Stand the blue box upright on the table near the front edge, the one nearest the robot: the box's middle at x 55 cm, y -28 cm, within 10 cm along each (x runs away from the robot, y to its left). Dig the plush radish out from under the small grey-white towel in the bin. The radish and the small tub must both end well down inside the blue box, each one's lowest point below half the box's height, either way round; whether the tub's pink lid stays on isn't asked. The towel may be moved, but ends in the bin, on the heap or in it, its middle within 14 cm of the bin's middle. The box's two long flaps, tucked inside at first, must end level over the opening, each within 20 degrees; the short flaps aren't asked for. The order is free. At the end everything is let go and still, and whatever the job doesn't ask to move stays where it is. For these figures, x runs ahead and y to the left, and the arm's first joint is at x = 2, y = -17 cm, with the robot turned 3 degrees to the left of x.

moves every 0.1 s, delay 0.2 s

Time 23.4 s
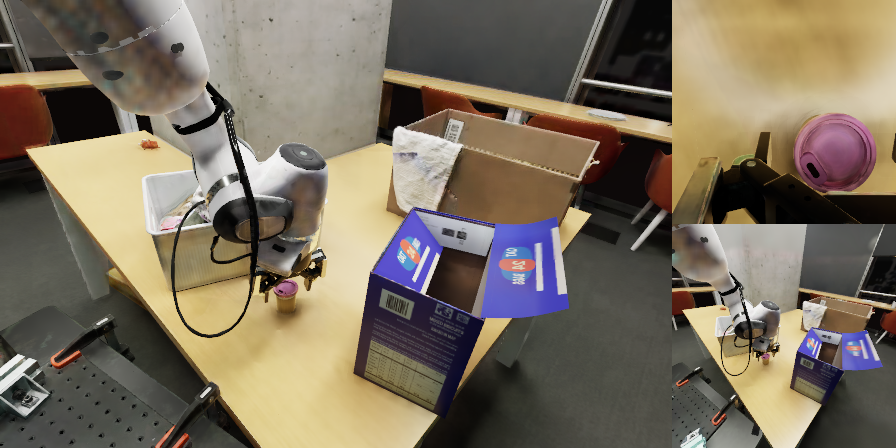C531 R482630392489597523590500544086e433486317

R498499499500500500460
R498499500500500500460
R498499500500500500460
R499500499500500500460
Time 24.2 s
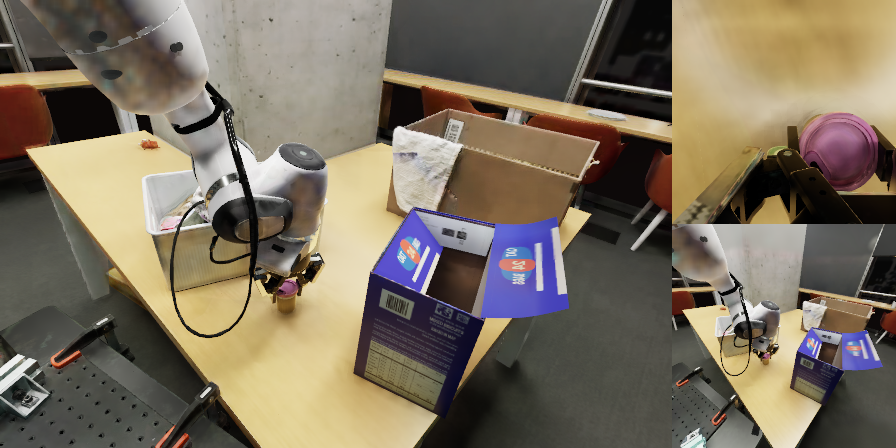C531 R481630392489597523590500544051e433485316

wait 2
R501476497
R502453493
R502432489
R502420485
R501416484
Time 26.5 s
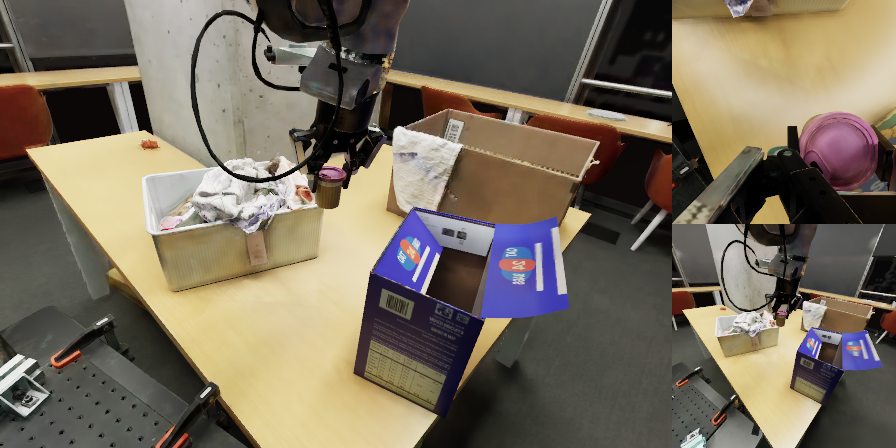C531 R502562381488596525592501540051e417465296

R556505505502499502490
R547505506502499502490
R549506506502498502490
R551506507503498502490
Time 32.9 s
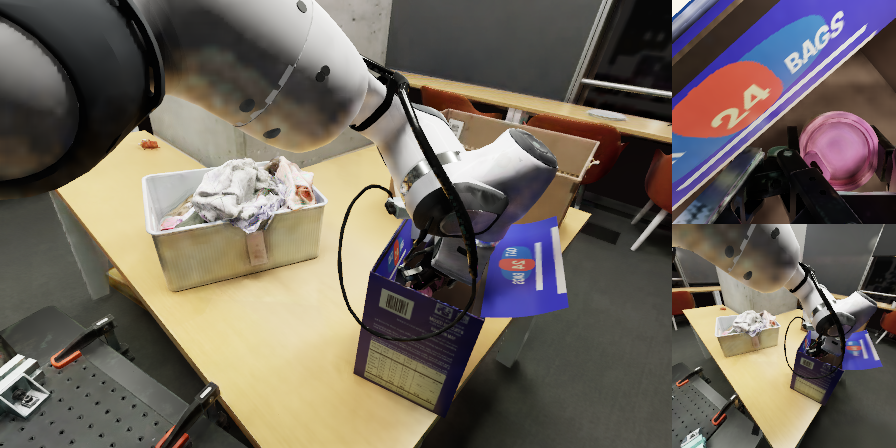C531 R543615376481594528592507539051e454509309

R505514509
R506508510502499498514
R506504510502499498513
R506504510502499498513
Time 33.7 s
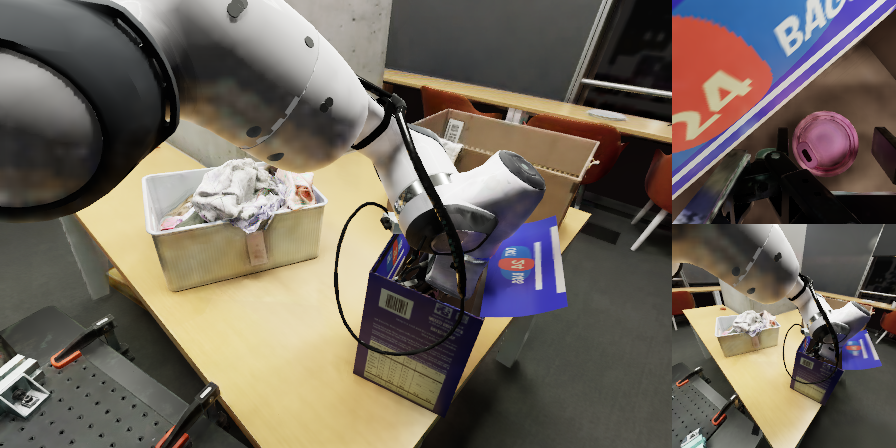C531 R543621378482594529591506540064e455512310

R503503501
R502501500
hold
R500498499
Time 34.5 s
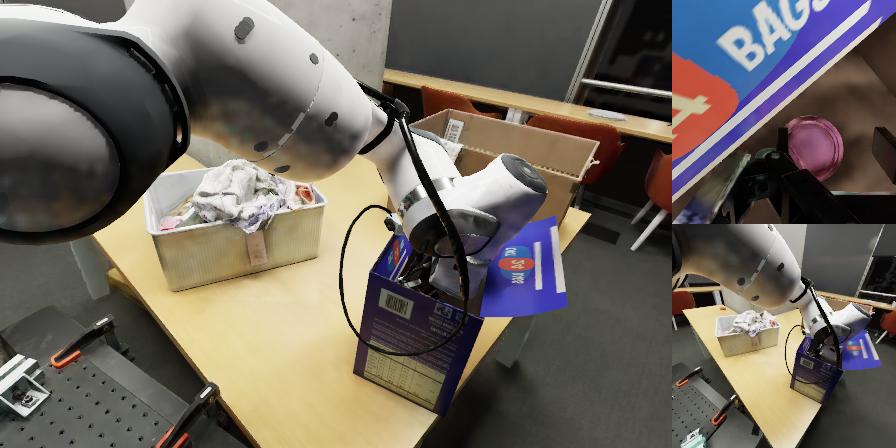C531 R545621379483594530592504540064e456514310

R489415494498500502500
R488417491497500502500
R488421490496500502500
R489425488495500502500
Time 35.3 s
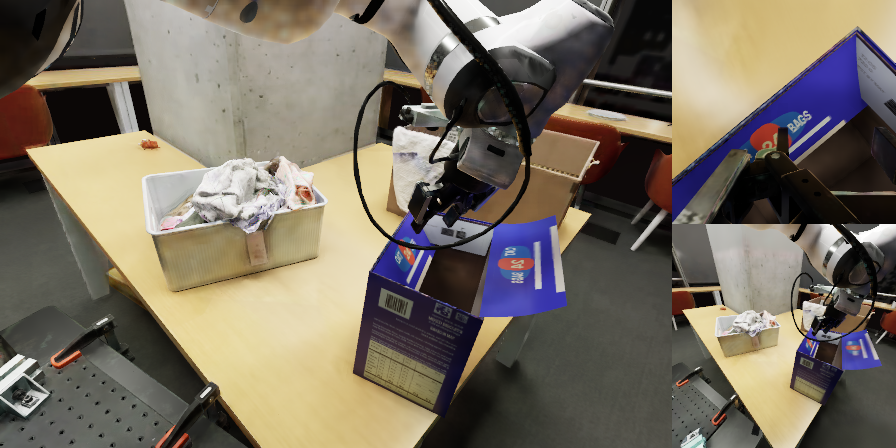C531 R545575381483593533591502541064e450497306

R480490447486481491491
R475498442485478490500
R473501439485477489500
R472501439485476487500
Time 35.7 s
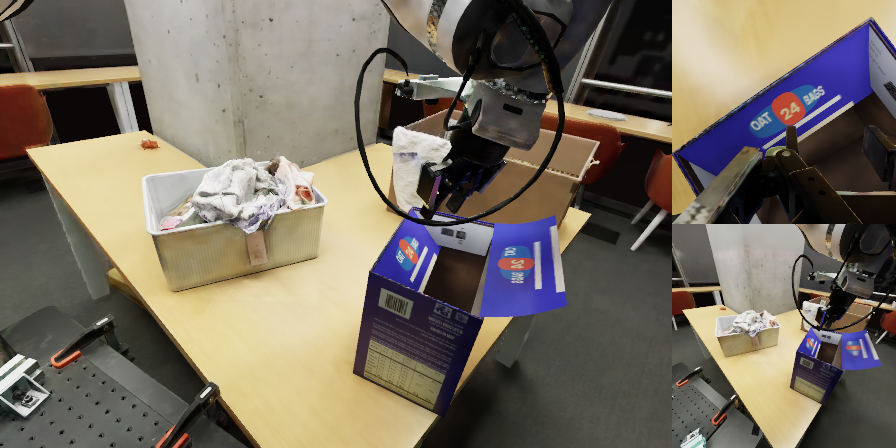C531 R544567373486596524585499552052e446491304

R471500441486478488500
R471500446488480489500
R472499452490483491500
R476499462492488494500
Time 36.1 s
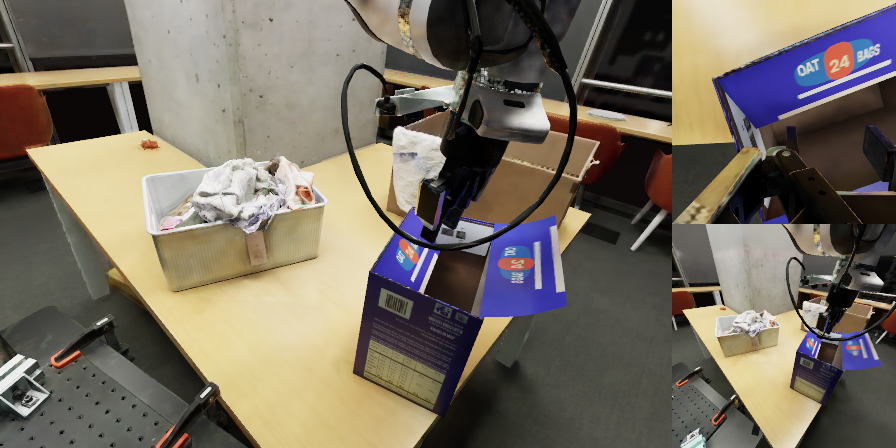C531 R541568360494599510572498570052e439481301

R479499467493489494500
R482499470494490494500
R484500472494491495500
R484500474494492495500
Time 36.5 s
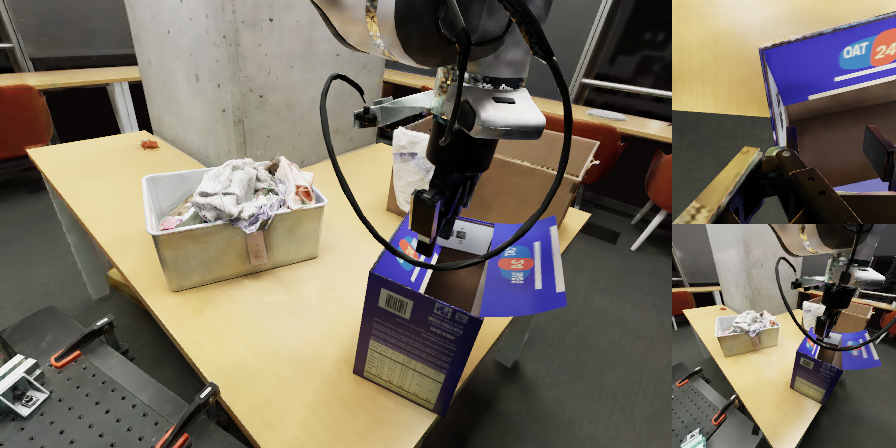C531 R537568352499600504563498578052e433475298

R485499475495492496500
R486499477495493496500
R487498477495493496500
R487498477495493496500
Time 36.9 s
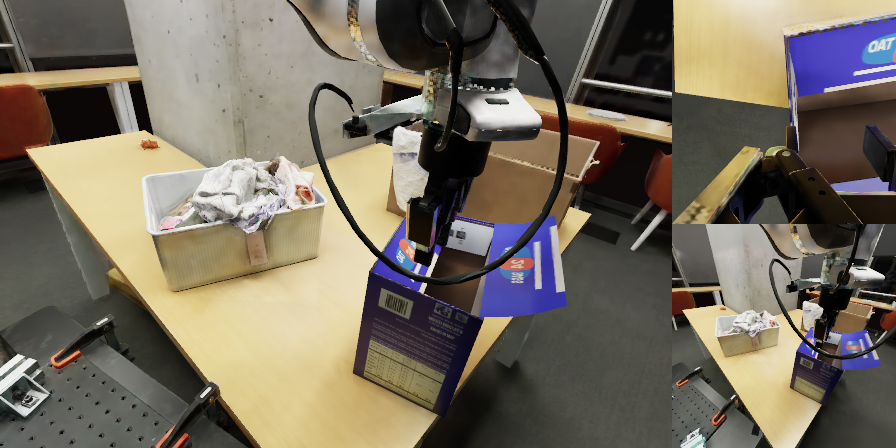C531 R536568348502600501558498582052e429472297

R488498480496494496500
R489498483497496497500
R490498486497497498500
R491499487497497498500
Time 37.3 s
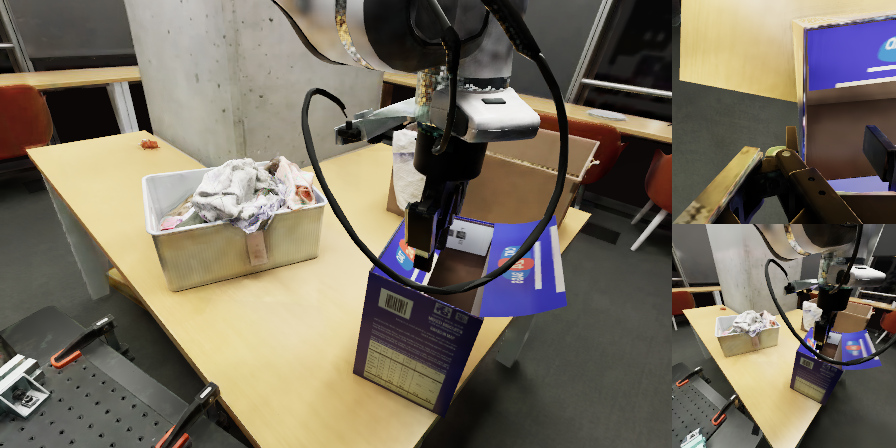C531 R535568345504600499554499584052e427470295

R491499488497497498500
R492499488497498498500
R491499490498498499500
R492500492
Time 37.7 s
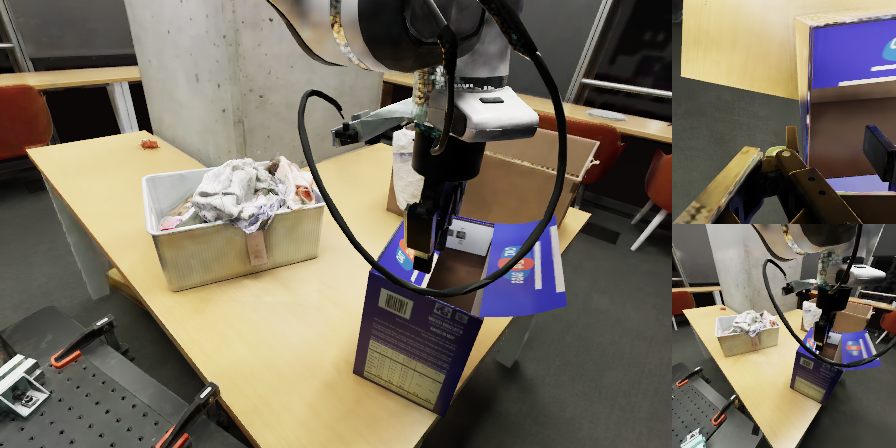C531 R534568344506600498553499585052e426470295

R495501495
R498502498
R500502500
R502502501
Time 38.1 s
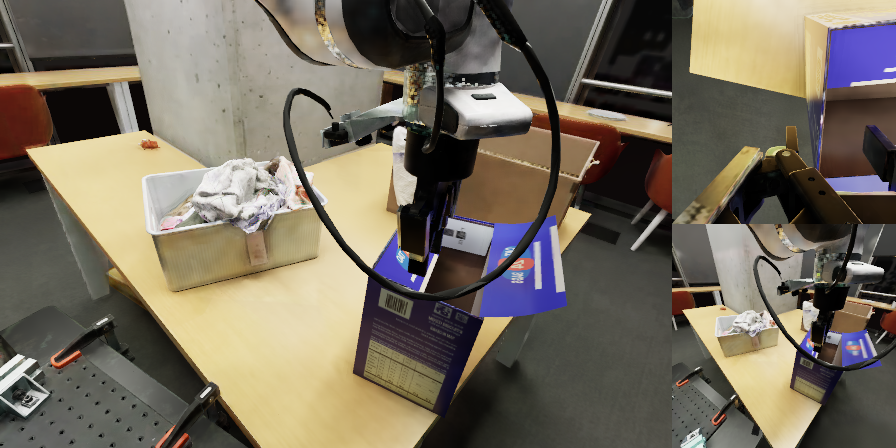C531 R532567342506600497552499586052e424468294

R502501501
R502500501
R502500501
R502500501
R502500501
R502500501
R502500501
R502500501
R502500501
R502500501
R502500501
R502501501
R502501501
R501501501
hold
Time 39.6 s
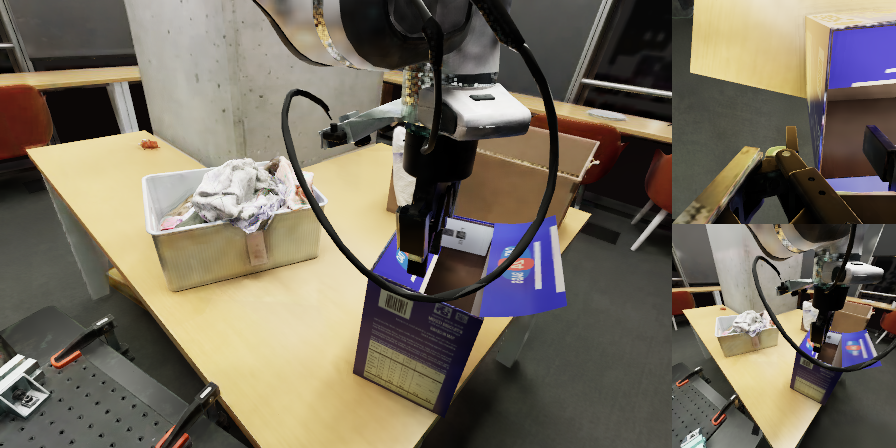C531 R532567342507600497552499586052e424468294

hold
hold
hold
hold
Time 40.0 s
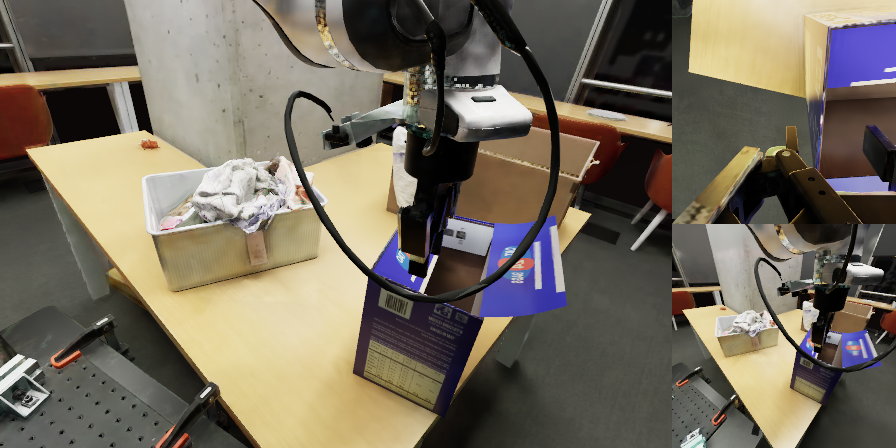C531 R533568342507600497552499586053e424468294

R500515499
R502530498
R503535498
R504543497
R503546496
R502539496
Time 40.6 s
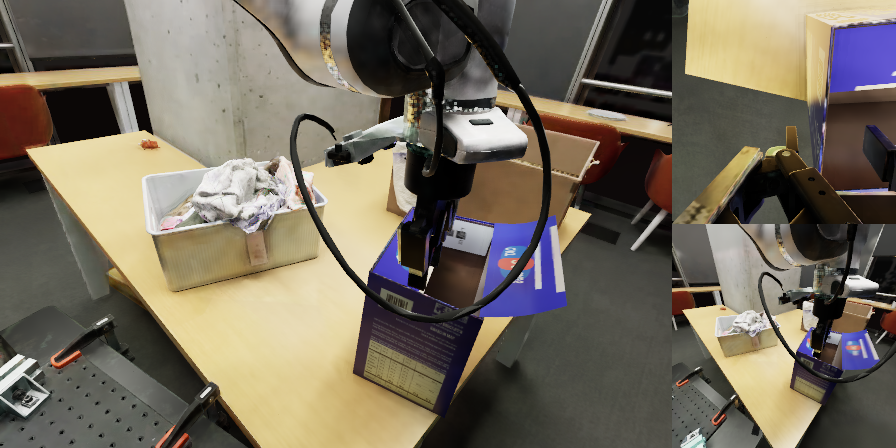C531 R533574342506600496551500586052e427470296

R500535497
R499530498
R498519498501501499460
R497511498501501499460
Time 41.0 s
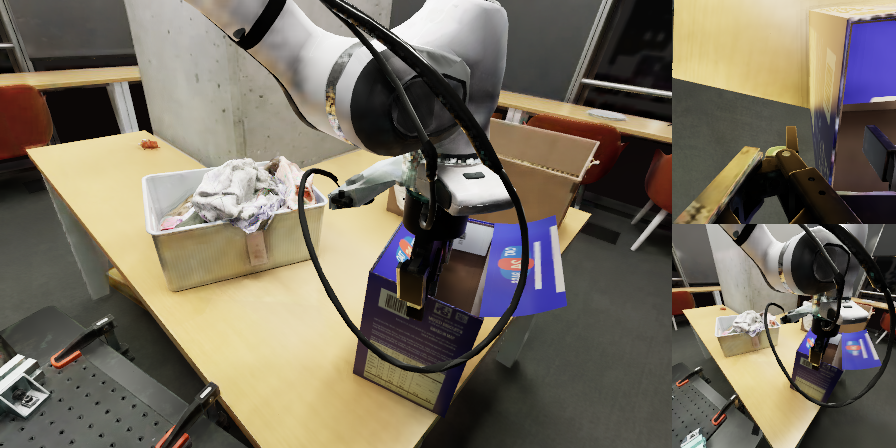C531 R535586342506600495551501586052e431474298

R497504498501501499460
R497500498501501499460
R497500498501501499469
R497500498501501499479
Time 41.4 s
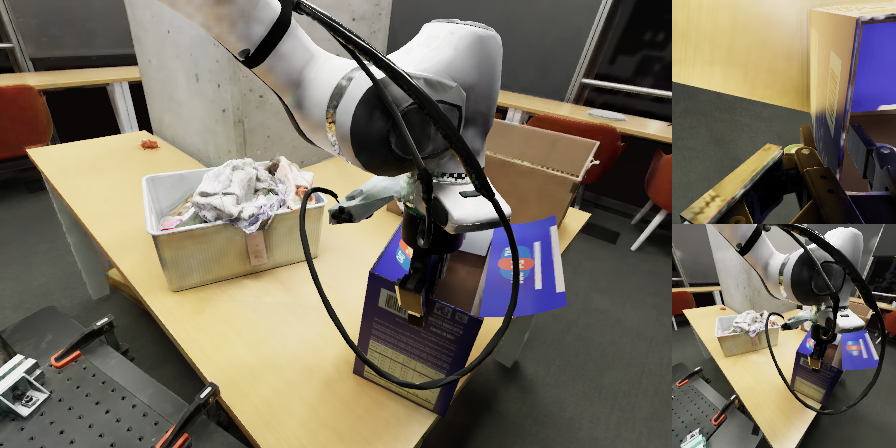C531 R535590342506600495551501586027e432475299

R496500497501501500488
R495500498501501500492
R495500498501501500492
R496500498501501500492
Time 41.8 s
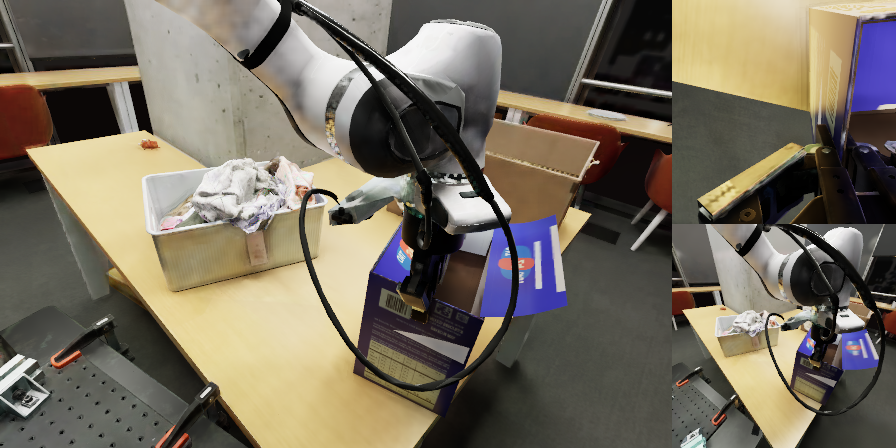C531 R535590342506600496551500586009e432475299

R496500499
R496500500
R497500500
hold
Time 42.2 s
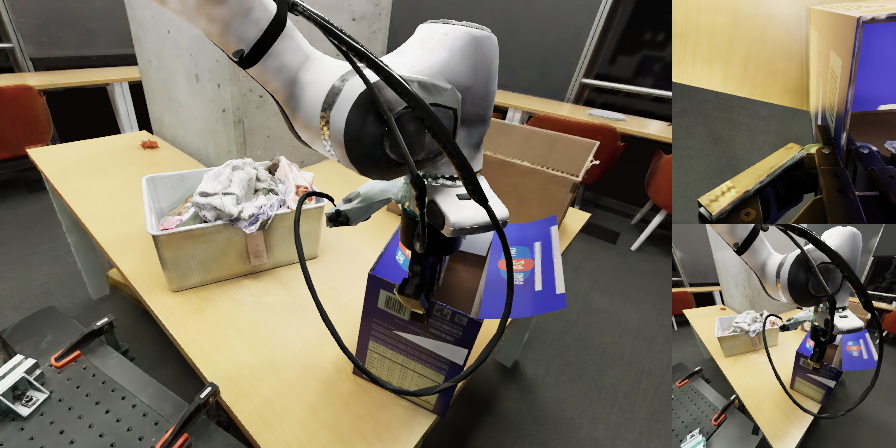C531 R535590341507600496552500586009e432474298

R499490501
R500481501
R498478501500492501492
R497476501500484501492
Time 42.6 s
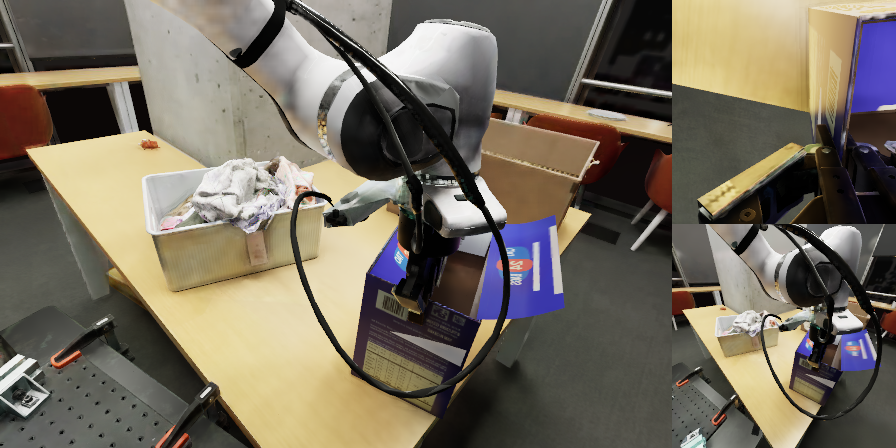C531 R534590341507600497552499585009e431474298

R494478501500477501492
R491482501500473501492
R488486500500471500492
R486488500500470500492
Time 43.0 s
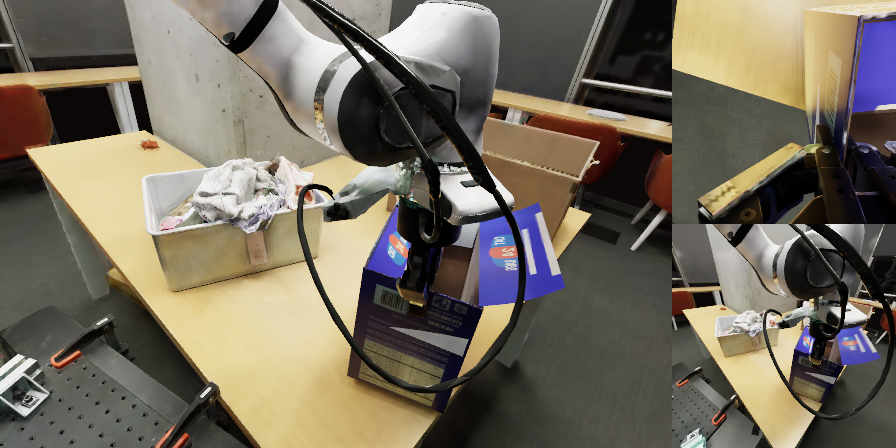C531 R533586341507600497540500591009e429472296

R487490500500469499492
R490491501500469499492
R492491501501468498492
R493492501501468498492
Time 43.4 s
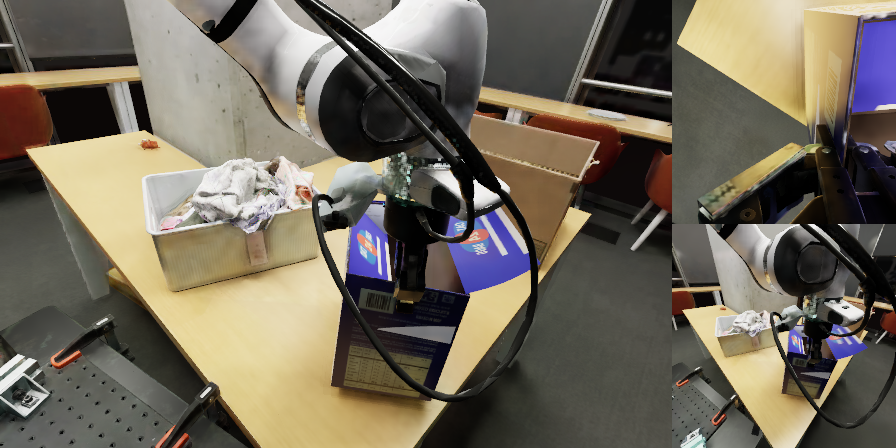C531 R528585340505600499514501599009e427469294

R494492500501469498492
R493492501501469498492
R492491501501469498492
R491491502501469498492
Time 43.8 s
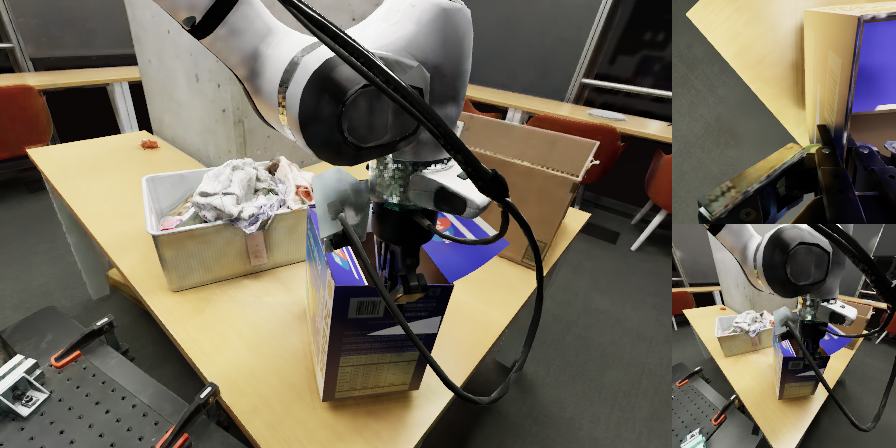C531 R524586340505600500484501599009e424468292

R490492502502469498492
R490493502502469498492
R492494502502469498492
R494495502502469499492
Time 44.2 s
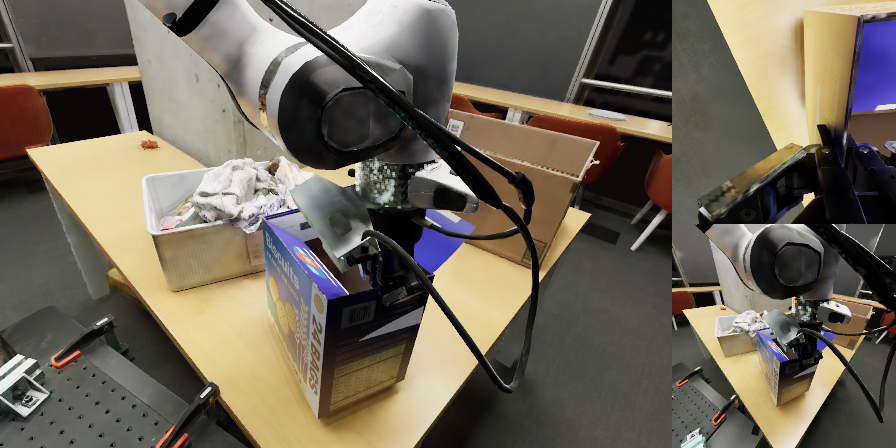C531 R520586340505600502456500590009e422466291

R497500503502474499492
R501504503502478498492
R504505503501486498492
R505505504501491498492
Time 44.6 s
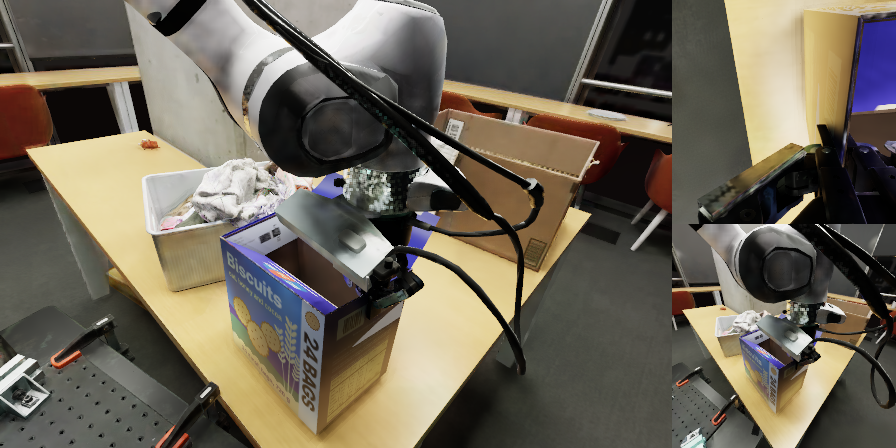C531 R517587339503600504433499574009e421465289

R507505505501494498492
R507507506501496499492
R507507506501496499492
R507506506501496499492
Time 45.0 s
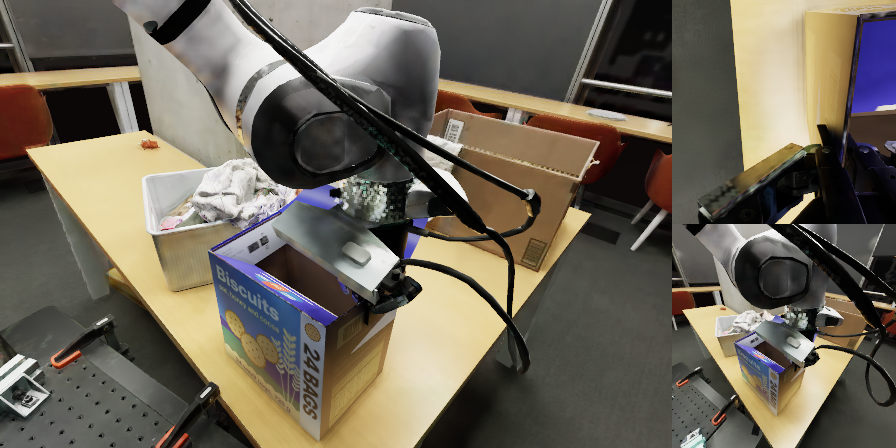C531 R516589339504600504428500570009e421465289

R508504506501496499537
R507503506501497499537
R508502506501497499536
R508502506501497499527
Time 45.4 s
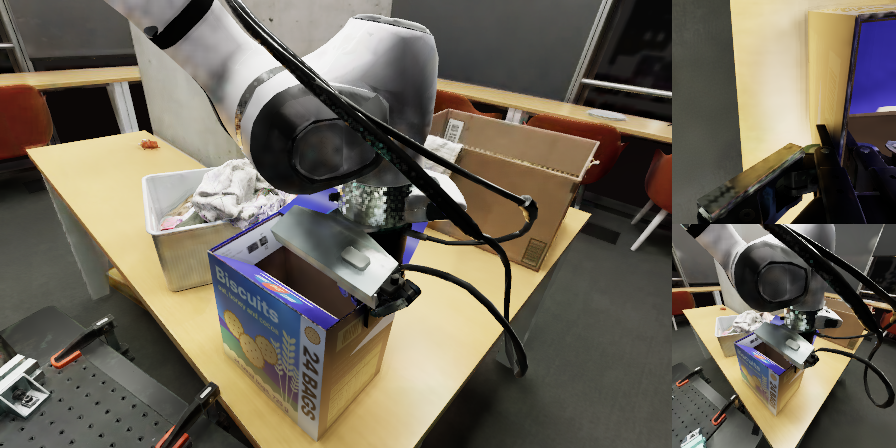C531 R516590339504600504428500569014e422465289

R508501505501497499518
R508501503501498500509
R507500503
R505499502
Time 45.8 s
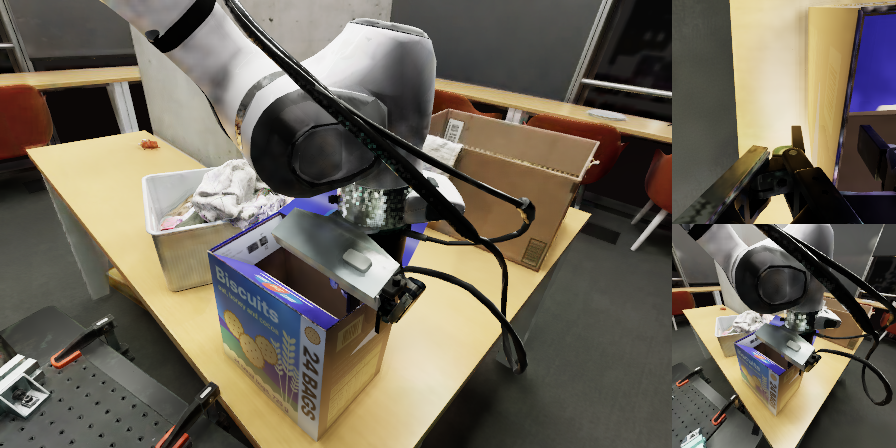C531 R516591339505600505426500567045e422466289

R502499502
hold
hold
R498499499
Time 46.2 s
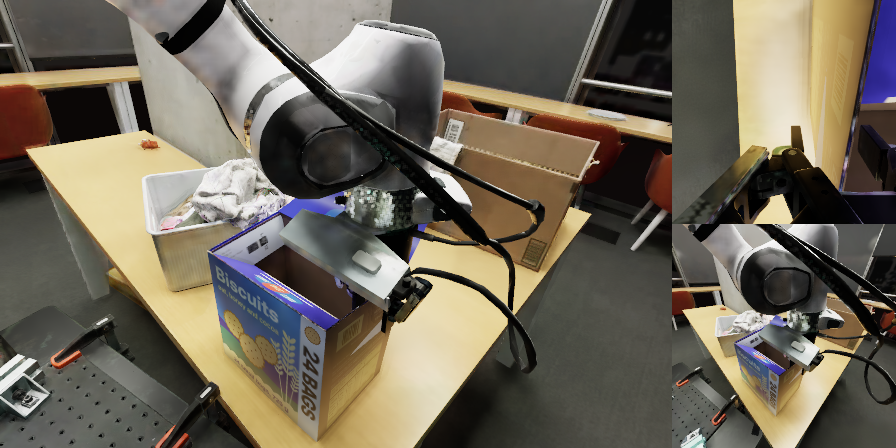C531 R518591340505600506426500567046e423466290

R498499499
R497478498
R497458497
R494440497
R491429497
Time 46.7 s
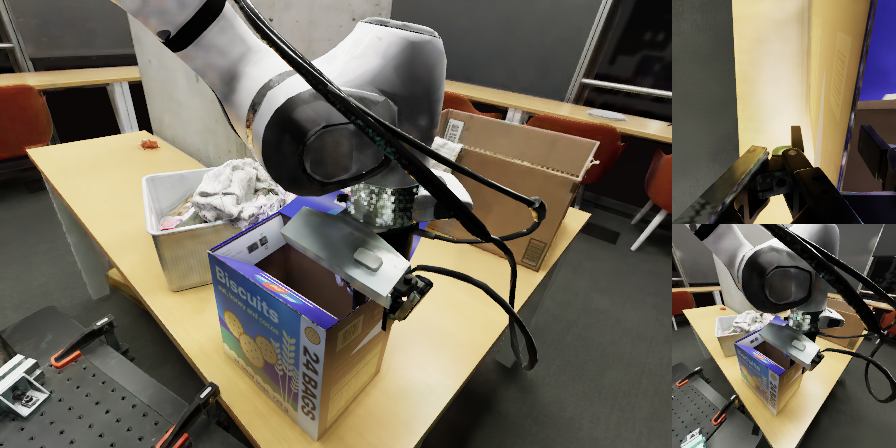C531 R518589340504600506426499567046e422466289

R475436504498496500540
R460447512497491501540
R452462517497489502540
R452472518496489502532
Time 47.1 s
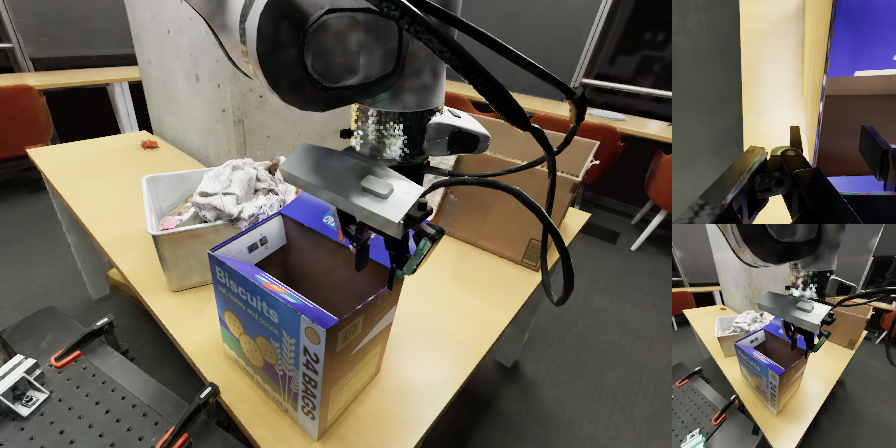C531 R516571342504600506424499565052e415462287

R456479513497490501523
R467487505497493500515
R471490501498494500506
R474491499498495500500
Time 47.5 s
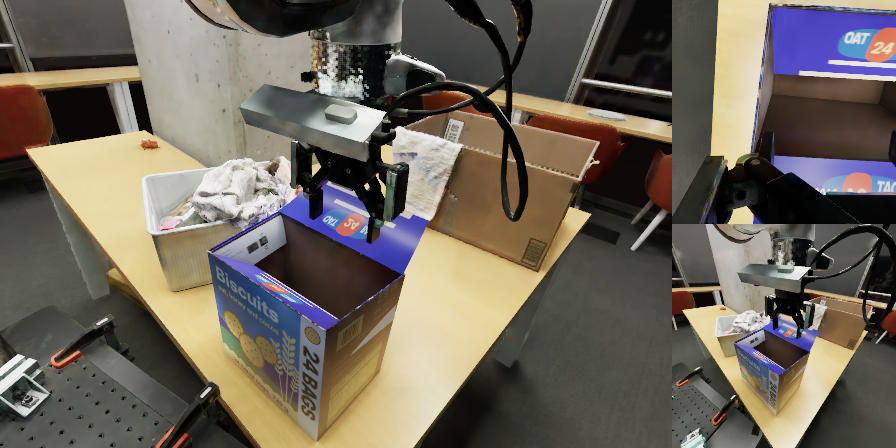C531 R505562349501600504417499556086e407460286

R476491499498496500500
R477492500498496500500
R479492499498497500500
R482494498498497500500
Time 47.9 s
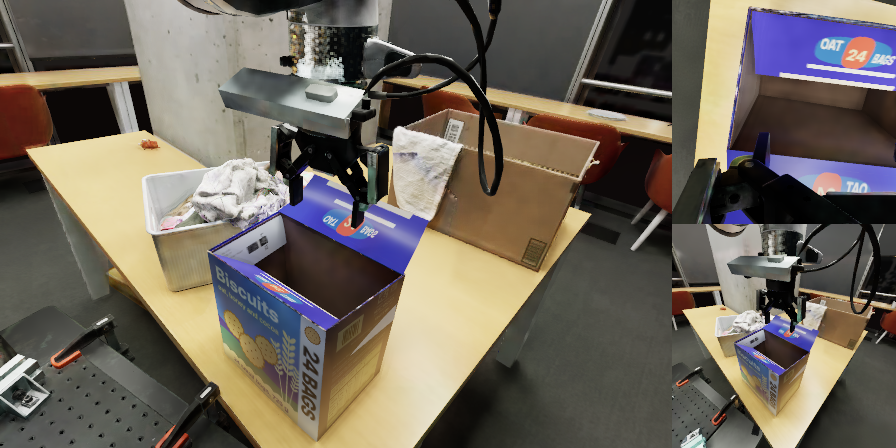C531 R499559352500600502414499552089e404459286

R484494497
R485495497
R485495497499498500500
R485496497
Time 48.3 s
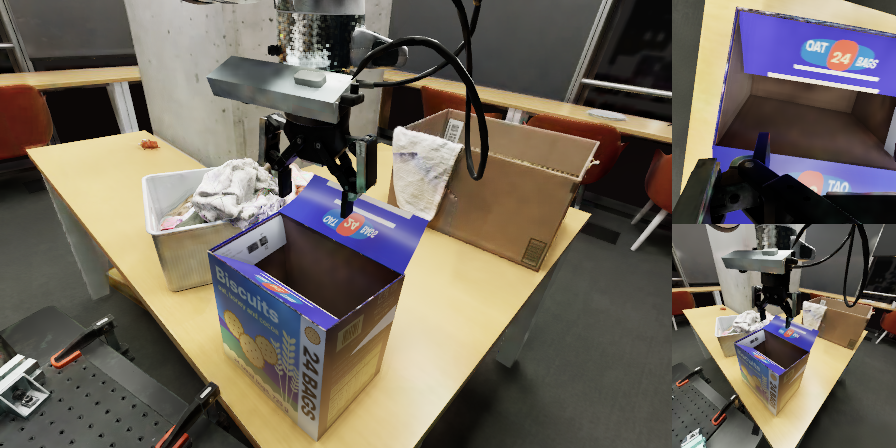C531 R496557353500600501413499549089e402458285

R487497496
R489498495
R491498494
R492499493
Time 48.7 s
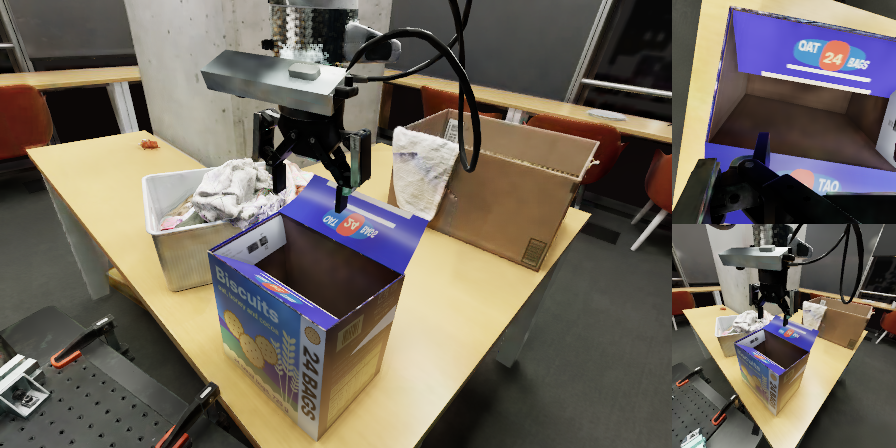C531 R494557354499600501412499548089e401458285

R493499494
R495499496
R498499497
hold
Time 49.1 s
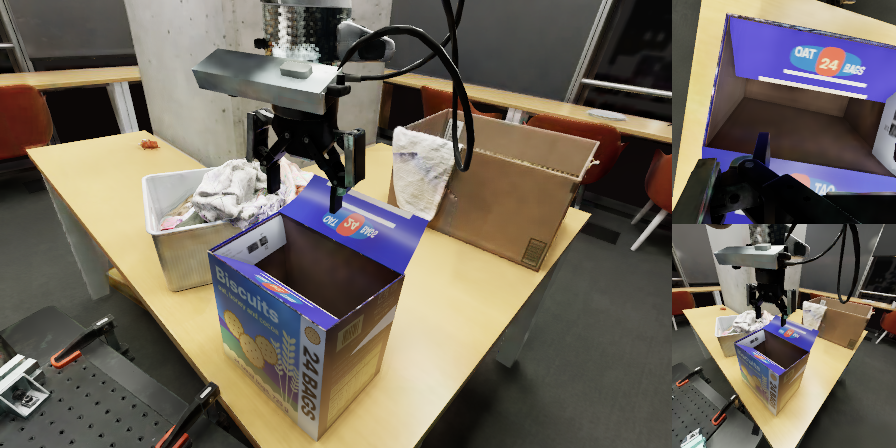C531 R492556353499600501412499547089e400458284

hold
R502501501
R502501502
R502501502
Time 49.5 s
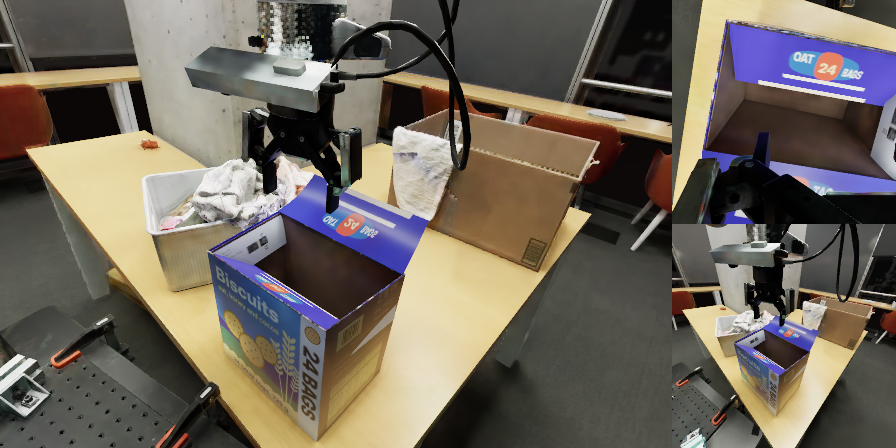C531 R492556352499600500412499547089e398457284

R502501502
R502501502
R502501502
R502501502
R502501502
R502501502
R502501502
R502500502
R502500502
R502499502
R502499501
hold
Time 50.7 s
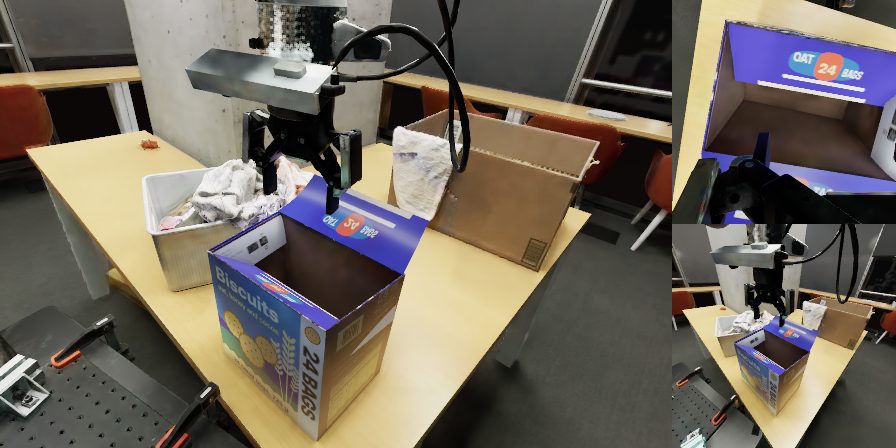C531 R492556352499600500412499547089e399457284

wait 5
R493501513499497500500
R485501526499495500500
R479501537499493500500
R476501542499493500500
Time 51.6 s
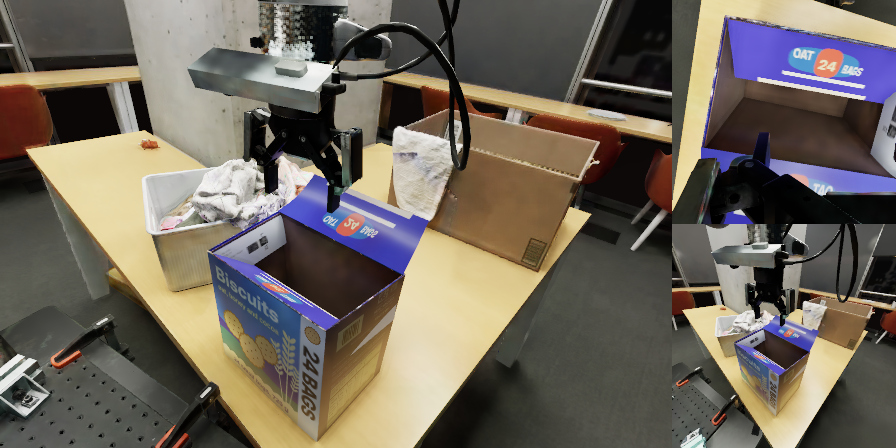C531 R492556354500600501412499547089e399458284

R477501542499493500500
R479501540499493499500
R480501540499492499500
R480501540499492499500
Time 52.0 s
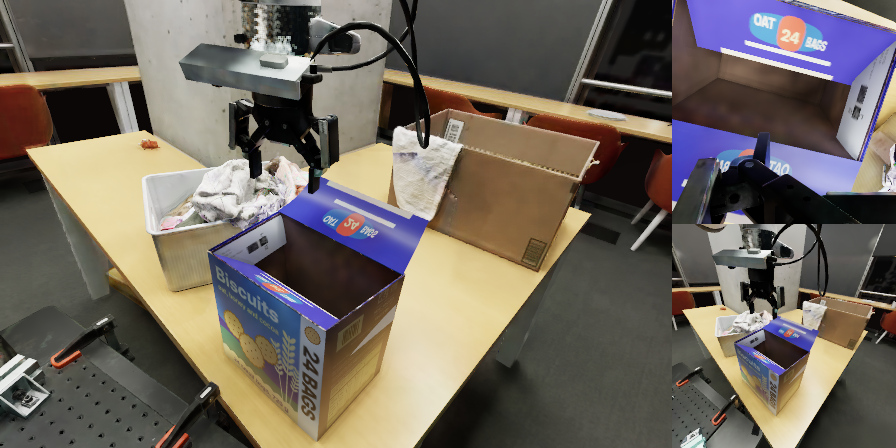C531 R484556367499600501409499540089e400458287

R481501539498492499500
R481502539498492499500
R481502540498492499500
R481502539498492499500
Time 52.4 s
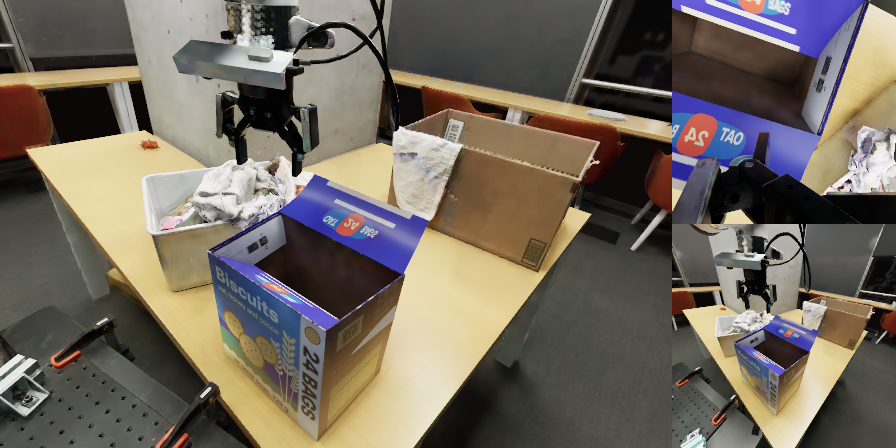C531 R477557380499600502406498533089e402459291

R481501539498492499500
R481501539497492499500
R481500539497492499500
R480500539497492499500
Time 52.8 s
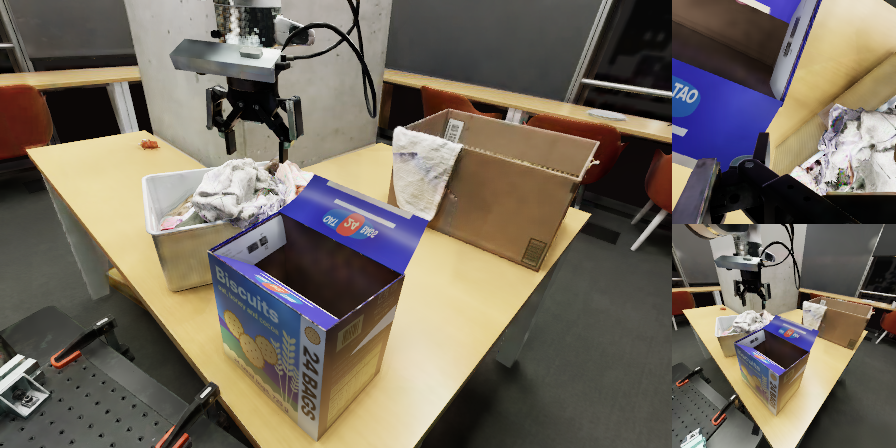C531 R470557393499600503403499526089e404461295

R480500539497492500500
R481500538497492500500
R481500538496492500500
R481500539496493499500
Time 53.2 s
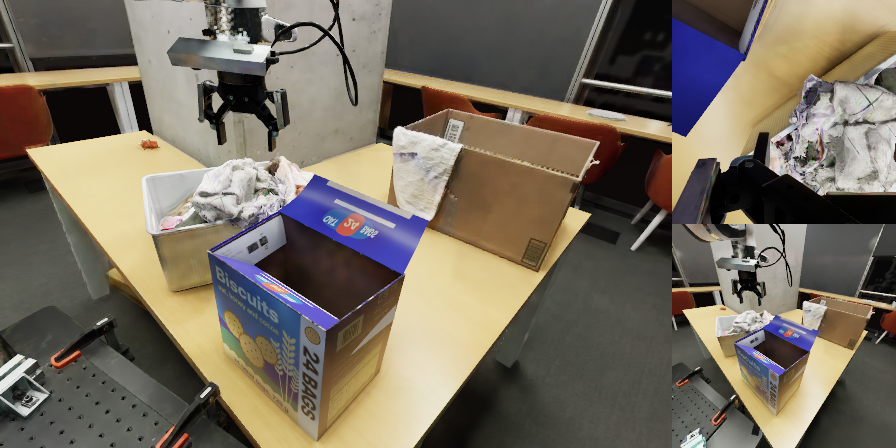C531 R463558406499600503402499518089e407464301

R482500537497493499500
R488499527497495499500
R491499522497495499500
R493498518497496499500
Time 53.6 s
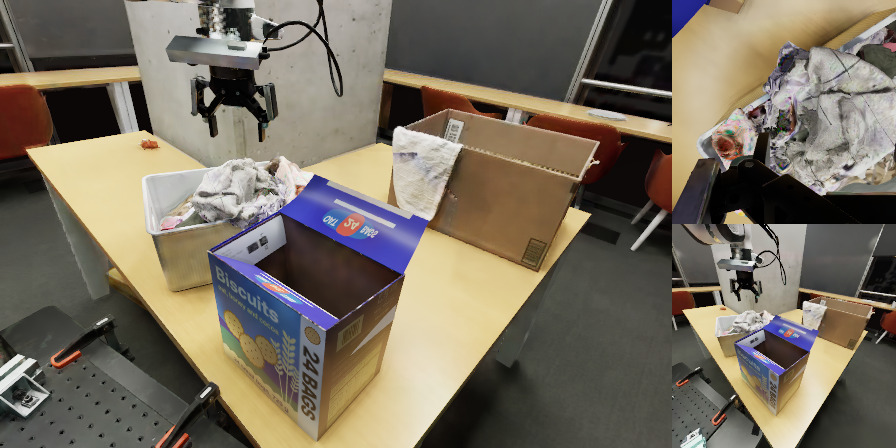C531 R456558419499600503401499511089e410467308

R493497516497496499500
R493497514497496499500
R494497511497497499500
R496497509497497499500
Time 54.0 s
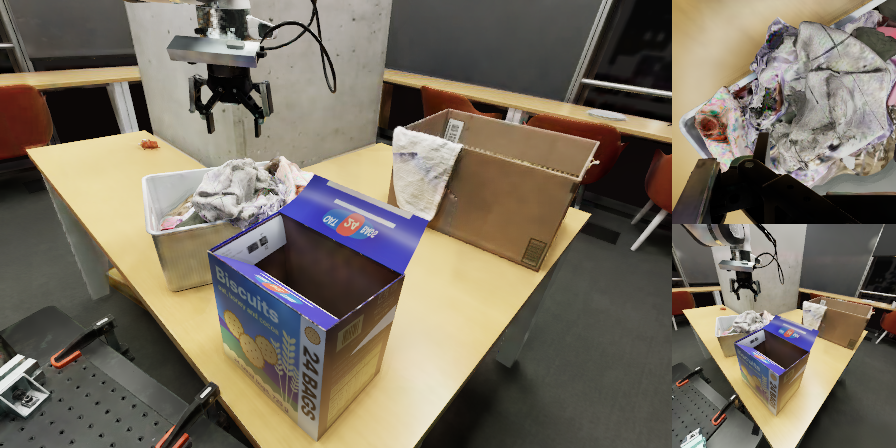C531 R453559425499600502400499507089e412470312

R497497507497498499500
R497497506498498499500
R497497505498498499500
R497497504497498499500
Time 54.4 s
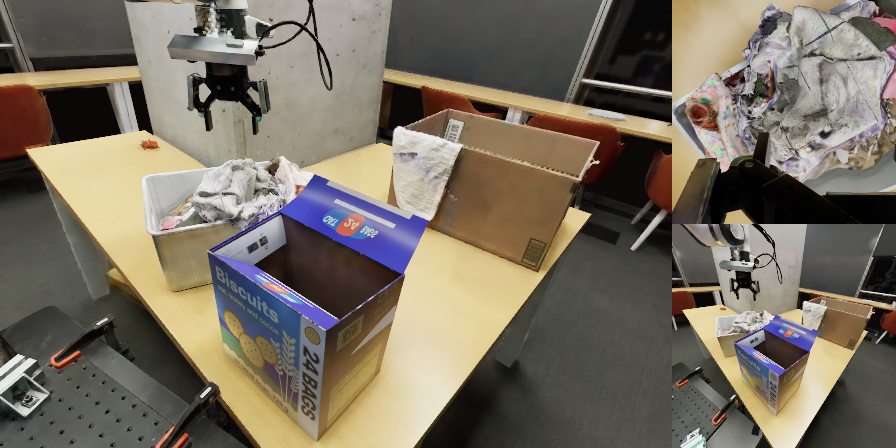C531 R451559429499600502400499505089e413472315

R498497502497498499500
R499497500497498499500
R501497498497499499500
R501497496498499498500
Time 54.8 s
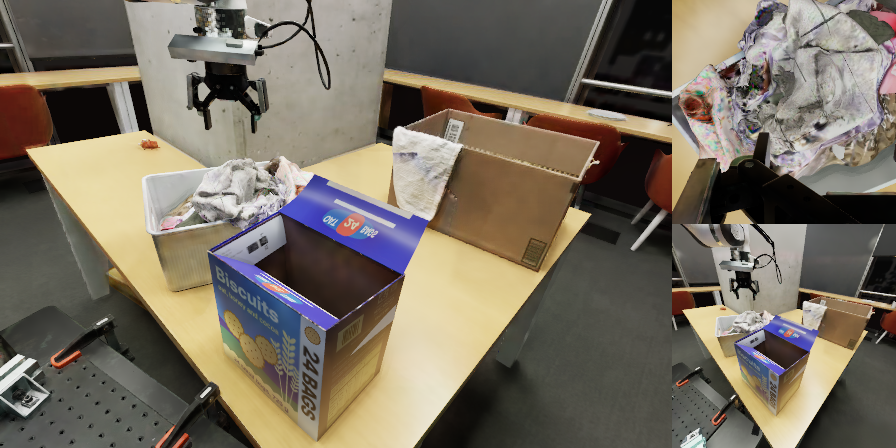C531 R450559431499600502400498504089e413473317

R501497496
R501496496
R500497496
R500497497
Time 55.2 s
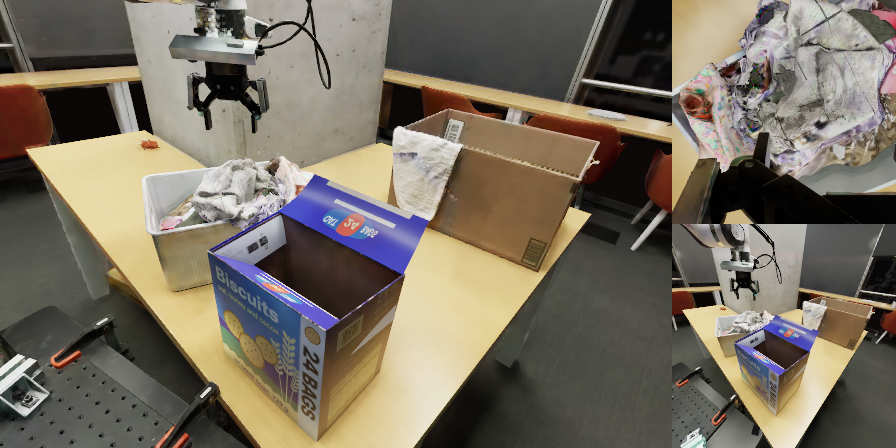C531 R450559431499600502400499503089e414474317

R501498497
R501499498
R501499498
hold
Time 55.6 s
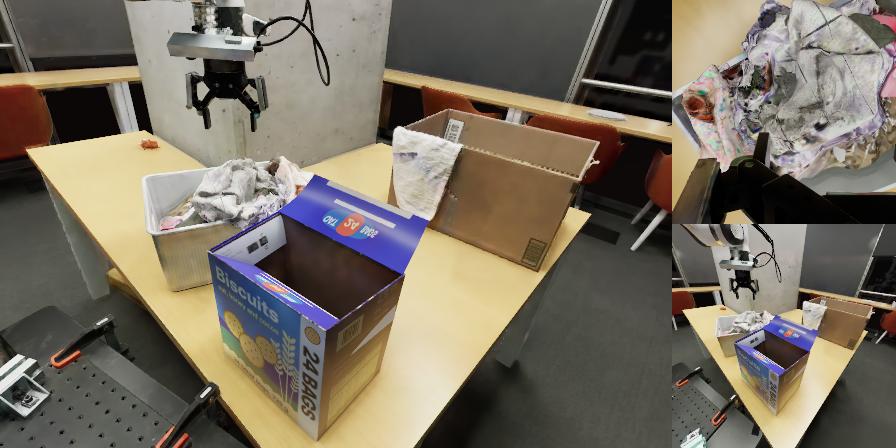C531 R450558431500600500400500503089e413474317

hold
hold
hold
hold
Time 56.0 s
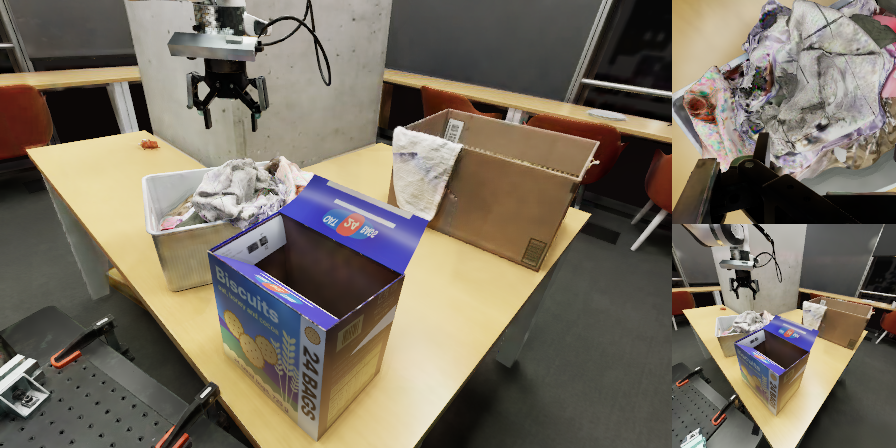C531 R450558431500600500400500503089e414474317

R500515497
R500530495
R500542494
R501551495
R502555496
R503551496
R503548497
